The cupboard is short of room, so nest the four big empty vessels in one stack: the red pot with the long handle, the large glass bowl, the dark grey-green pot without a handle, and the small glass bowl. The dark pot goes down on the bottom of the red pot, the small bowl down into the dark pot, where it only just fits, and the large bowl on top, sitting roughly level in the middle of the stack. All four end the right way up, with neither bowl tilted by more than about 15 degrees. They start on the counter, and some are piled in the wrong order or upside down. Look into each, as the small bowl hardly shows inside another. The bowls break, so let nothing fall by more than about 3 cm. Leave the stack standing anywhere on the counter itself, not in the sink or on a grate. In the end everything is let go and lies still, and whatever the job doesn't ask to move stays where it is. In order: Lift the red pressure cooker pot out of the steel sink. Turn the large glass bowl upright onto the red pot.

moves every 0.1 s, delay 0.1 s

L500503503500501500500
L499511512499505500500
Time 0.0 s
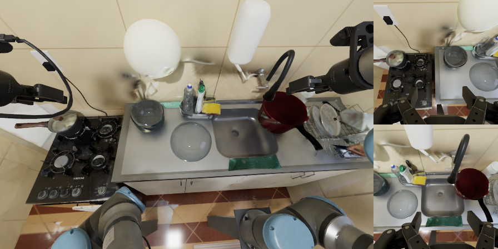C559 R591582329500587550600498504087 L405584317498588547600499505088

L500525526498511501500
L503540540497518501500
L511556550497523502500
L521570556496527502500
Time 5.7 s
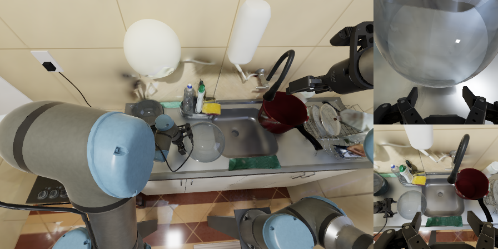C559 R591582329500587550600498504087 L501706336529595507524500403088

hold
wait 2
L494495505500501501500
L476485515501501504500
L451470528501501509500
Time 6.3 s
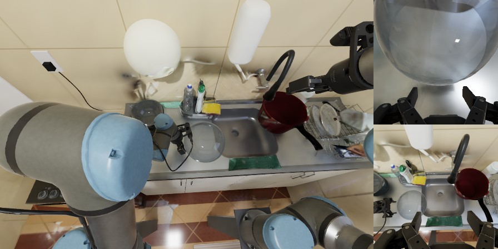C559 R591582329500587550600498504087 L498704338528596507523500403088

L429455534501500513500
L415444532500501516500
L410438523500501516500
L415439514498502515500
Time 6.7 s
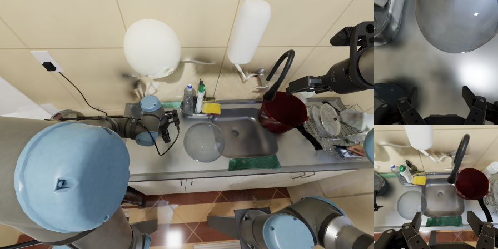C559 R591582329500587550600498504087 L469685349510599507521505402088

L429448505498502512500
L454465501498501508500
L479484499499500503500
L495496500
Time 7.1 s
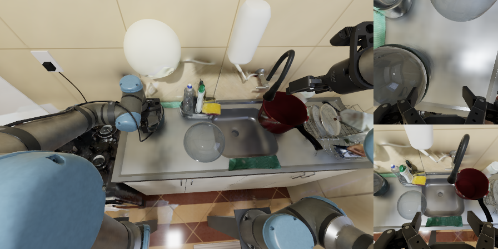C559 R591582329500587550600498504087 L450671351499600505519505402088

hold
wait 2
R500501501
R501503504499498499500
R503507508499496497500
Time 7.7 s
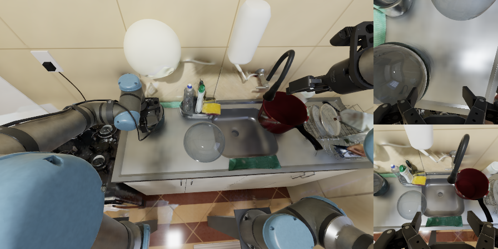C559 R591582329500587550600498505087 L450671351499600505519505402088

R506512512498494495500
R508516516498492494500
R511521519497491492500
R513525521496489491500
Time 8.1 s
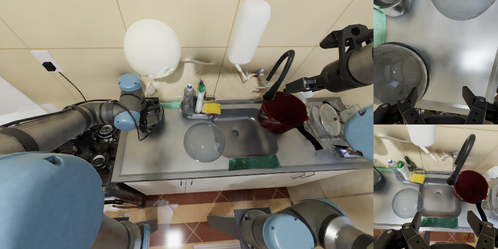C559 R593588335501588547598491515087 L450671351499600505519505402088

R516529523495487491500
R520533524495485490500
R522536525494484490500
R525540524494484490500
